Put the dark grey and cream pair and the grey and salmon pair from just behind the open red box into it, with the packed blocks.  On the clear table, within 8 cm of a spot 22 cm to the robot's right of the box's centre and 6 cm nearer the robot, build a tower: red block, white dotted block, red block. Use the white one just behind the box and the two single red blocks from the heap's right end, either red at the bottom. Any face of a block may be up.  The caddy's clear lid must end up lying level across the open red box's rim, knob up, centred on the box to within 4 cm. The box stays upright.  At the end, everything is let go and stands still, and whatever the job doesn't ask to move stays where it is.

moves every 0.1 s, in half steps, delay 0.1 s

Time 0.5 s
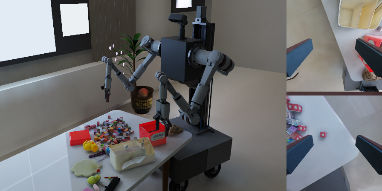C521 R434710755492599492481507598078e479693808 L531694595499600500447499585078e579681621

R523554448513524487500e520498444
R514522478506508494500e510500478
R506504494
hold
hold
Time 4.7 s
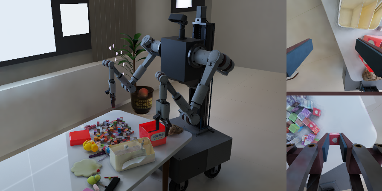C521 R448709740500600500474500597019e481690791 L531694595499600500447499585078e579681621

R571522422499484504500e513502480
R608532399499476502500e518502473
R636542393499472502500e521500468
R654548403500472500500e524500468
R661550424501474498500e523500469
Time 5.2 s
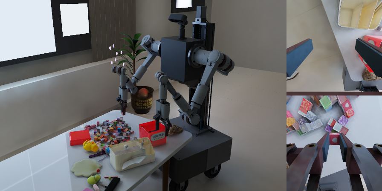C521 R477718715498600498455501589019e485690785 L531694595499600500447499585078e579681621

R650548448504478498500e518498473
R618540471504482498500e513498480
R571526487503490499500e508500488
R528510497e503500495
R506502499
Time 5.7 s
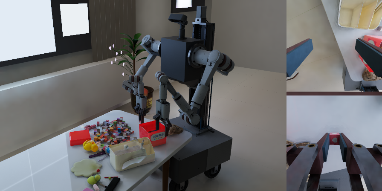C521 R502727707500600500445500583019e488690780 L531694595499600500447499585078e579681621

hold
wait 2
R502512501
R501524503
R501528503
R499528504
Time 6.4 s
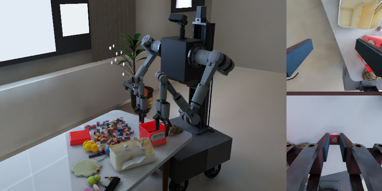C521 R503729706500600499445500583019e488691781 L531694595499600500447499585078e579681621

R501522503
R501516503
R501508503500500500519
R499502502500500500519
R500500500500500500514
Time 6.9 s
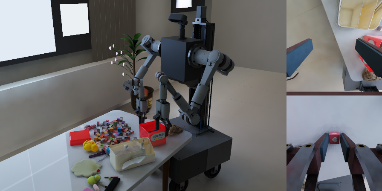C521 R503733707500600500445500583035e489692783 L531694595499600500447499585078e579681621

hold
hold
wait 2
R500476500
R500450500
R491432499498498499500
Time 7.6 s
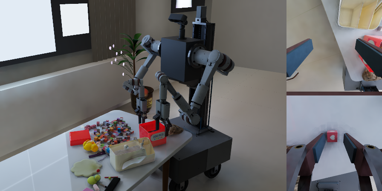C521 R503729708500600501445499583037e488691782 L531694595499600500447499585078e579681621

R484422499498496499500
R472440503499492502500
R463460504499488502500
R476482503500492500500
R493494500
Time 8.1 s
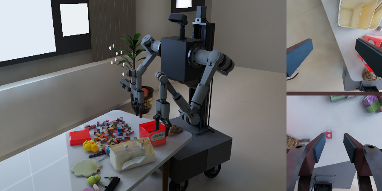C521 R497716708500600500439500579037e483686778 L531694595499600500447499585078e579681621

hold
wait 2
R494502501e499500502
R484504502500494500500e494500506
R472506503500488500500e486498510
R458508506502482501500e478494514
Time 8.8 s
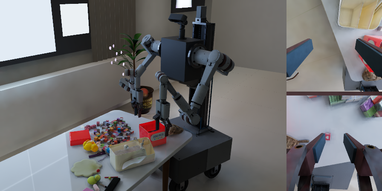C521 R494717709500600500435500576037e480685779 L531694595499600500447499585078e579681621

R447512508503478499500e472494517
R436512510503474499500e468492522
R425512512503470499500e463490526
R418512515501468498500e461490529
R413512519500468500500e461488534
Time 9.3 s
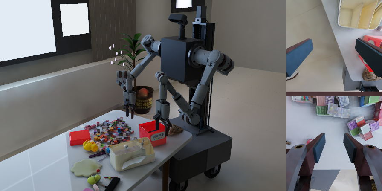C521 R479720711500600502418499558037e473684784 L531694595499600500447499585078e579681621

R409510521500468500500e461488534
R411508522500468500500e462486532
R411506525500468500500e463484533
R413502526500470500500e465484532
R418500525498472499500e467484531
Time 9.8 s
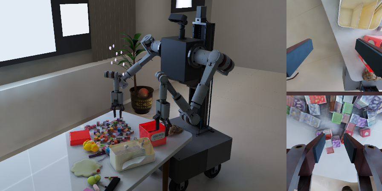C521 R456722717500600502404500528037e464680792 L531694595499600500447499585078e579681621

R427500523498474499500e473486530
R436500524499478502500e478488526
R448498521499484502500e481490521
R464498514500488500500e487492516
R478498507500492500500e492496509
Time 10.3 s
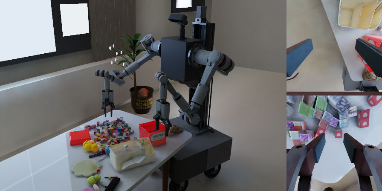C521 R439722722500600500400500506037e458677799 L531694595499600500447499585078e579681621

R491500503e497498505
hold
hold
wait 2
L488500507500504500500e496498499
L455500525499512502500e484492502
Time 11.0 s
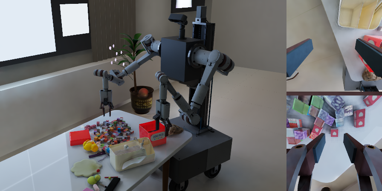C521 R438722723500600500400500505037e457676799 L531694595499600500448499585078e578680621

L415500552501522503500e470484502
L387502583501532503500e459474504
L375504612501538503500e450468507
L378510633499542502500e446464509
L390514643498542499500e445460511
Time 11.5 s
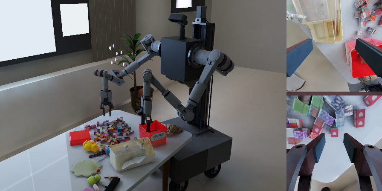C521 R438722723500600500400500505037e457676799 L505695616496600501471498596078e570675622

L411520645499538497500e443458513
L434524636498532496500e451460513
L458526614496524495500e458464513
L475522584498518496500e469472511
L487514549497510498500e481484507
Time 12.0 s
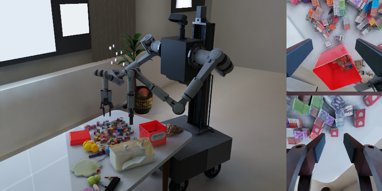C521 R438722723500600500400500505037e457676799 L486701650499600501500499600078e557665625

L496504517e493492503
hold
hold
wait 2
L510540499502500494500e512520508
L534614499500500486500e534556528
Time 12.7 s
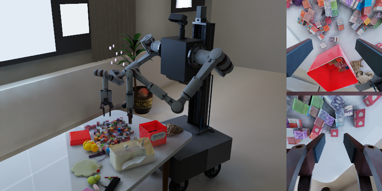C521 R438722723500600500400500505037e457676799 L485704655501600500503500600078e556664626

L545628501499500483500e543564533
L531568504502500489500e523534520
L508514503
hold
hold
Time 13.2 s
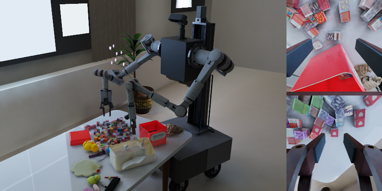C521 R438722723500600500400500505037e457676799 L491721654509600501503499600078e561673630

hold
L502512501500502500476
L504524501500502500476
L506528499498502499483
L506530499
L506530499
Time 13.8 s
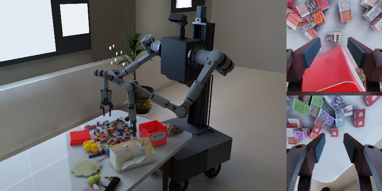C521 R438722723500600500400500505037e457676799 L492725655509600500504499600053e563674630

L507526500
L504526501
L503528499
L501528498
L501516498
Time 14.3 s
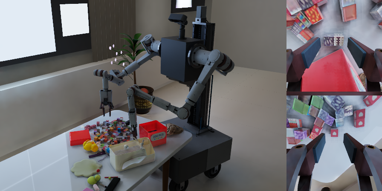C521 R438722723500600500400500505037e457676799 L492733655509600500504499600054e565676631

L502510501
L500510500
L500508500500502500482
L500502500500502500482
L501500498500500500487
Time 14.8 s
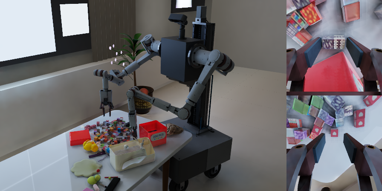C521 R438722723500600500400500505037e457676799 L492735655509600500505499600044e566677631

hold
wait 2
L500470500500500500507
L499438502
L493410500
L487394501
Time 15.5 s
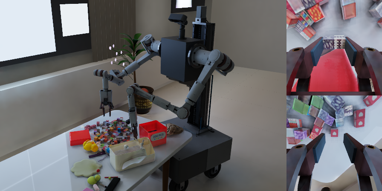C521 R438722723500600500400500505037e457676799 L493727654510600500505500600039e564675630

L490390501
L496392499
L517420497501492503500
L533446493501484503500
L525478495500492500500e507498483
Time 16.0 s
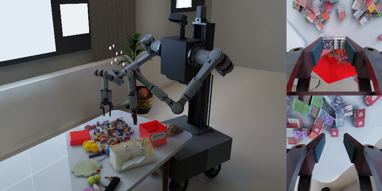C521 R438722723500600500400500505037e457676799 L494702654508600500501500600039e556667630

L506496499e502492482
hold
hold
hold
L506500499500496500500e503504499
L518502498500486500500e514512497
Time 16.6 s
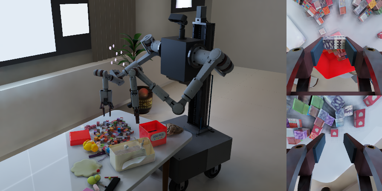C521 R438722723500600500400500505037e457676799 L497700654509600501498500600039e559669628

L535506494502474501500e526524493
L550510493502466501500e537534491
L560510489500460500500e544536491
L563510489501460498500e544536491
L557510490501464498500e543532493
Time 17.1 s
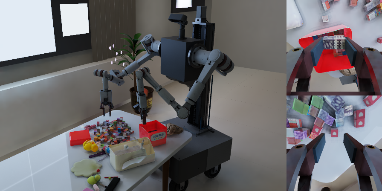C521 R438722723500600500400500505037e457676799 L508702652508600503469500595039e565674626

L546508492500470500500e535526494
L529504496500482500500e522516496
L513502499e508506498
hold
hold
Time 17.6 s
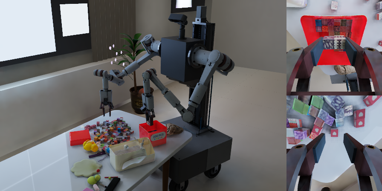C521 R438722723500600500400500505037e457676799 L516703650508600505453500588039e572679625

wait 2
L502512501
L503524502
L504528501
L506528502
L506530502
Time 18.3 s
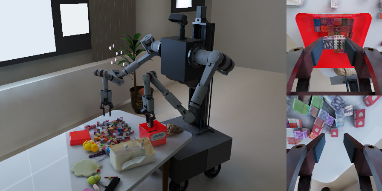C521 R438722723500600500400500505037e457676799 L517707651508600505452499588039e575681625

L506530502
L504528501
L503528499
L503528499
L501530498
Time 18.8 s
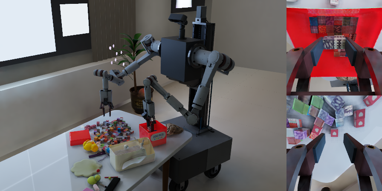C521 R438722723500600500400500505037e457676799 L517715651508600505452499588039e579683624

L500530500
L502518501
L503514499
L500516500
L500516500
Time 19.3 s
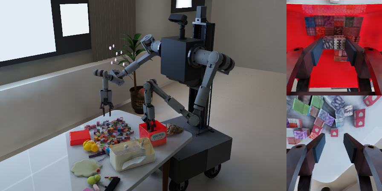C521 R438722723500600500400500505037e457676799 L518721651508600505452499588039e582685624

L500512500
L501510498
L501512498
L502508501500500500514
L502502501500500500511
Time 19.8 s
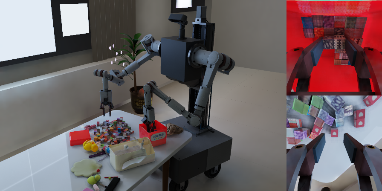C521 R438722723500600500400500505037e457676799 L518723651508600505452499588041e583685624

L500500500500500500508
hold
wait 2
L500474500
L500448500
L494422501499500502489
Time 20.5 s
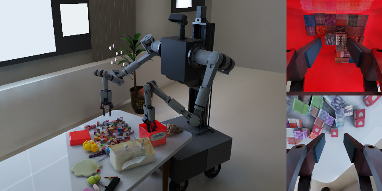C521 R438722723500600500400500505037e457676799 L518719651508600504452500588050e580684624

L497408501500500500489
L474414507501508503492
L451426513498514506500
L449444512498514506500
L453460512499512504500
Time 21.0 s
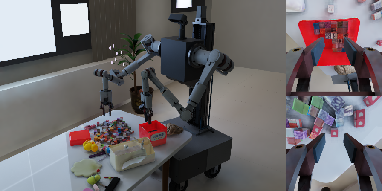C521 R438722723500600500400500505037e457676799 L512700652507600503458500591039e569677626

L475482505499506502500
L492494502
hold
hold
L487510506502502501500e498500503
L450536522502508501500e488496511
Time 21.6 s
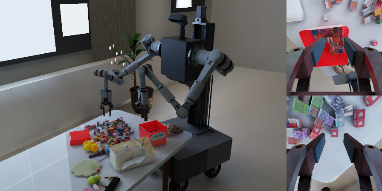C521 R438722723500600500400500505037e457676799 L507697654505600503462499593039e563672627

L411566532501512503500e477488521
L391588533499516504500e471486526
L394596526497520505500e471484529
L413584514494518506500e473486526
L447554503495512504500e483490518
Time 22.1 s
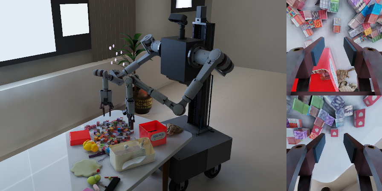C521 R438722723500600500400500505037e457676799 L483717660501600502475498597039e558670631

L481522499e493496507
L497504501
hold
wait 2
L500512500
L503524499
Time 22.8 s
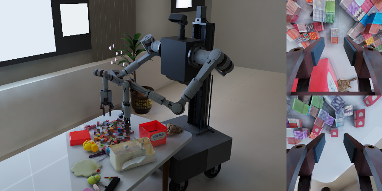C521 R438722723500600500400500505037e457676799 L478722661500600501479499598039e557669633

L503528499
L503528499
L503528499
L503524499
L503524499
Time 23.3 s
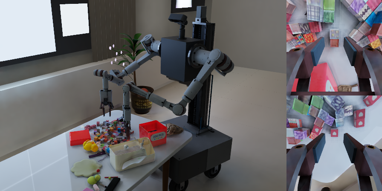C521 R438722723500600500400500505037e457676799 L479729661500600501479499598039e559672634

L503526499
L502526501
L500520500
L500514500
L500506500500502500478
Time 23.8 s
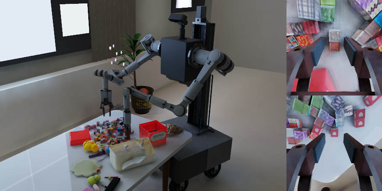C521 R438722723500600500400500505037e457676799 L479734661500600501479499598039e560673634

L502502501500502500478
L501500498500500500485
hold
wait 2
L500470500
L500438500
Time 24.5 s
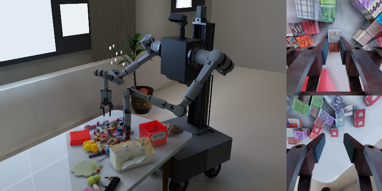C521 R438722723500600500400500505037e457676799 L480733661500600500480500598020e559672634

L497410501
L497394501
L500390500
L504392501
L522420500500492500500
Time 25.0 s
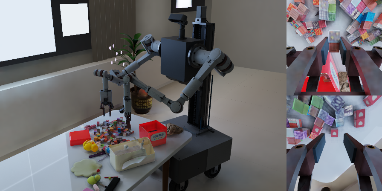C521 R438722723500600500400500505037e457676799 L480710660500600500480500598020e554666632

L537446498500484500500
L524476499500492500500e506498484
L504494501e501494484
hold
hold
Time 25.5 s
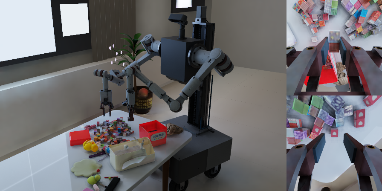C521 R438722723500600500400500505037e457676799 L485700661501600501474499597020e554665631

hold
L509502501500498500500e507508500
L538506501500494500500e523528501
L574510501500488500500e543550500
L604512502500484500500e561564502
L623512500500482500500e573570505
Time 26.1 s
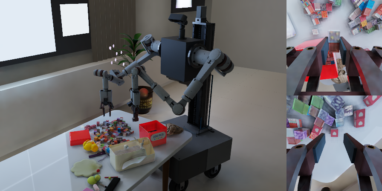C521 R438722723500600500400500505037e457676799 L496701660500600500467500594020e559671631

L628512496500482500500e577570508
L620510493502482501500e574560508
L598506493502486501500e562546508
L561504495503492499500e539528507
L524502499e515510503
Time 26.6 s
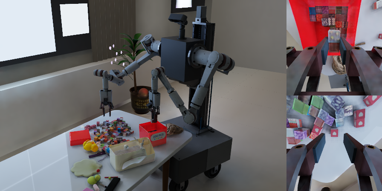C521 R438722723500600500400500505037e457676799 L525703659500600500453500588020e576686633

L506500502
Le502496489
L499500504e501492474
Le502488465
Le502490472
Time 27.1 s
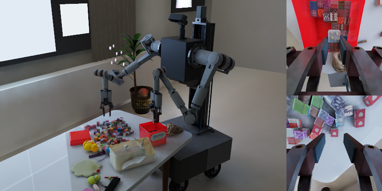C521 R438722723500600500400500505037e457676799 L527703659501600501452500588020e578688637

Le501492477
Le502492475
L500512500e511510509
L500524500e519514508
L501530503
L500530500
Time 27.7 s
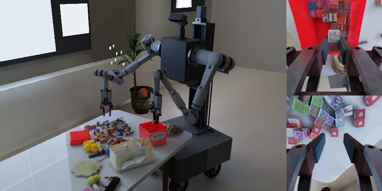C521 R438722723500600500400500505037e457676799 L526706659500600501452499588020e580689637

L503530499
L503528499
L501528498
L500528500
L502530501e521514512
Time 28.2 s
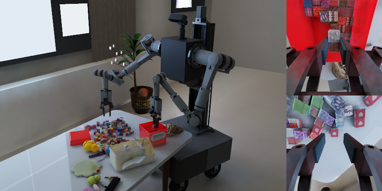C521 R438722723500600500400500505037e457676799 L526714659500600501452499588020e586692635

L503530499e521514516
L503530502
L502524501
L502522501
L500516500
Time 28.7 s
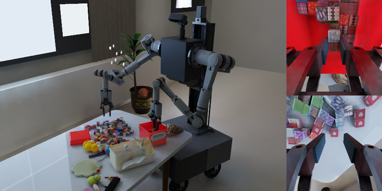C521 R438722723500600500400500505037e457676799 L526721659500600501452499588020e590694637

L501512498
L500510500e507508514
L500512500e507508519
L501508503500500500511
L502502501500500500511
